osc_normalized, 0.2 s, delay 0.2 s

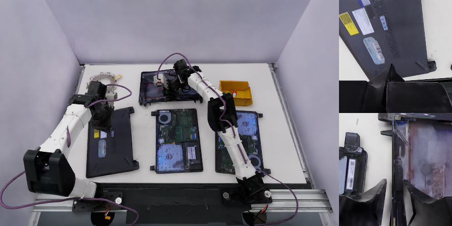R 496 14 43, 0 76 -66, 99 8 9, 29. L 270 261 140, 26 -4 -96, -16 -99 -1, 0. Camera -165 -11 950, 53 0 -85, -4 -100 -3

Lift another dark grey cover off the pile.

[-0.003, 0.003, 0.005, 0.000, -0.006, 0.004, 0.41, 0.000, 0.000, 0.000, 0.000, 0.000, 0.000, 1.00]
